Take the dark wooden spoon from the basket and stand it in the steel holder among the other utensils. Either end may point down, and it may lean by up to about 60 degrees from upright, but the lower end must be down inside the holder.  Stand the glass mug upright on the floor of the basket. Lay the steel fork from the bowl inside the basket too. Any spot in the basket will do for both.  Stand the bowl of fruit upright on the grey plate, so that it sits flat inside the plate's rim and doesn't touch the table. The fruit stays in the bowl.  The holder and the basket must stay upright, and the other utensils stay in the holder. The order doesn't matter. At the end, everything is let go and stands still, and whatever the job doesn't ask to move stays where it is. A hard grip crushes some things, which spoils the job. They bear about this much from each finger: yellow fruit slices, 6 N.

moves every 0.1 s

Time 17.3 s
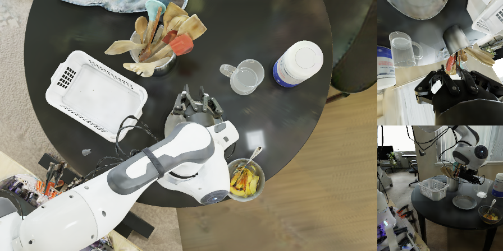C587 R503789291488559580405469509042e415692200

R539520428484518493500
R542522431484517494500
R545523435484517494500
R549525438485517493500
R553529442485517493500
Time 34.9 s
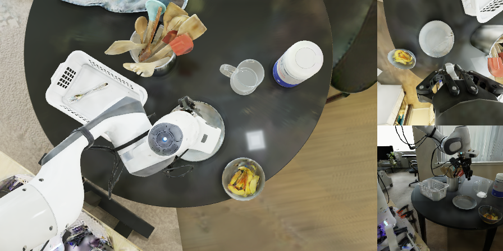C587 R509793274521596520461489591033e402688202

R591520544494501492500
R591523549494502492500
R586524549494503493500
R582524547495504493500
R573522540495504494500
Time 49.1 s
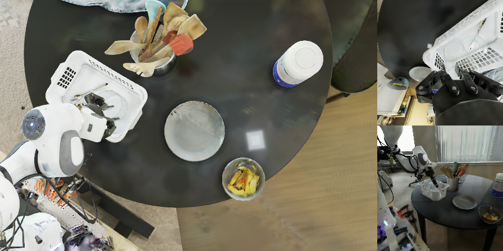C587 R441816277534593516459500591036e380681192

R501499497
R501499498
R502498498
R501498498
R501498499
R501498499
R501498499
R501498499
R501498499
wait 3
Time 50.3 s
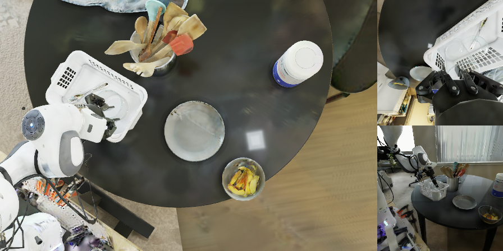C587 R442815277535593515459500591036e379681191

hold
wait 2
R499489500
R499477500
R499457500499499501500
R497441500498497502500
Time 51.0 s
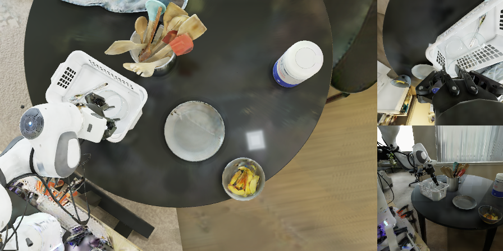C587 R443809276534593514461501592036e376680187

R507439496495494502500
R518443492493492503500
R541467483492491505500
R560491478491491506500
R573510475490491507500
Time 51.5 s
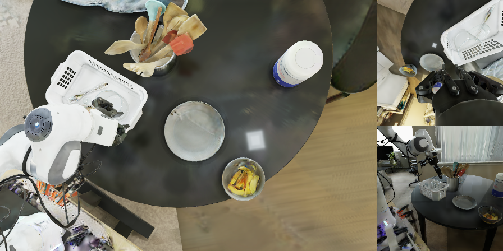C587 R455792268533594508454508588036e372680177

R581520475489491507500
R585525477488491508500
R587527479488490508500
R588530481488490507500
R588533481488490507500
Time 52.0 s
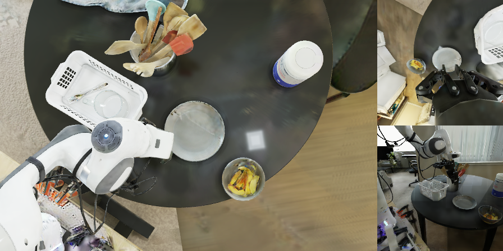C587 R485798254527596498445517582036e386681188

R587539482489491507500
R587544482489491507500
R584547483489491507500
R581548484490491506500
R571545489491492506500
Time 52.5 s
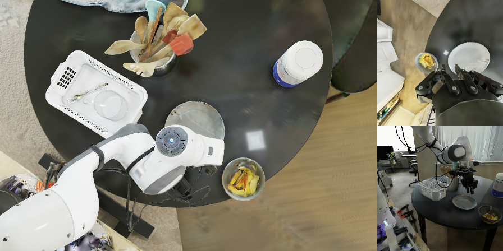C587 R513809242522597487437525573036e406689201

R562541492493493505500
R548533498495494505500
R537527501496495504500
R524519505498496503500
R514515508500497503500
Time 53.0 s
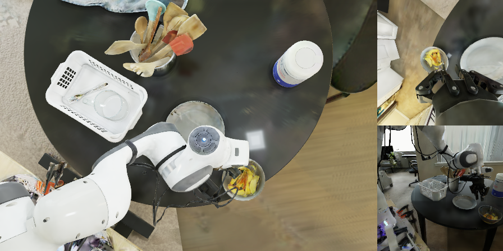C587 R527817238520596481433528568036e418697207

R508512508500498503500
R506511507501498503500
R505511507501498503500
R504512507501498502500
R504511506
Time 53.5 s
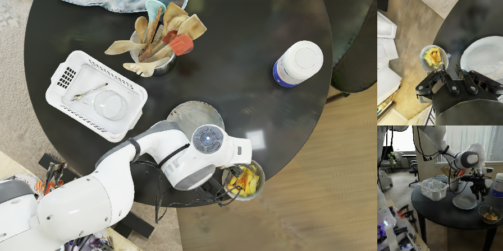C587 R528818239519596481431527568036e419698208

R503508505
R502504504
R501501503
R500499502
R499498501
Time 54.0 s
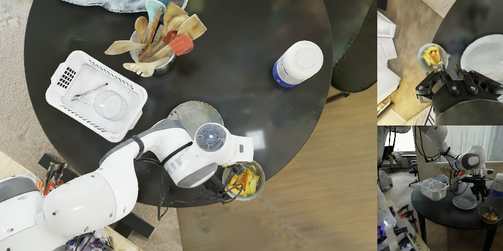C587 R529820240519596481431526567036e421700209

R499498500
R499499499
R499499499
R499499499
R499499499
R498499500
R498499500
R498499500
R498499500
R499499499
R499499499
R499499499
R498499499
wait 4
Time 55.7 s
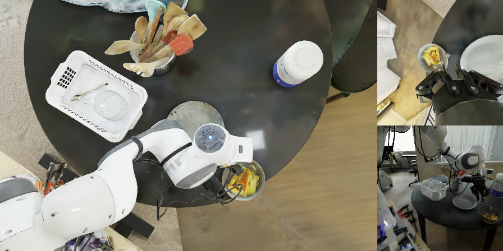C587 R528820240519597482431526567036e420699209

hold
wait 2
R503512498
R505524496
R507535494
R510542493
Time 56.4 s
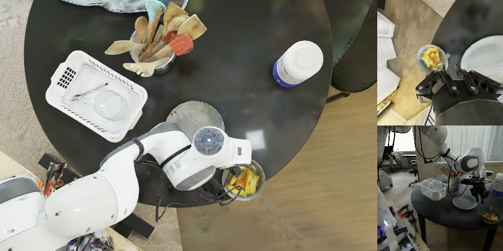C587 R528824239519597482431526567036e422700209

R511540494
R511535496
R510523499
R510513502
R509507503
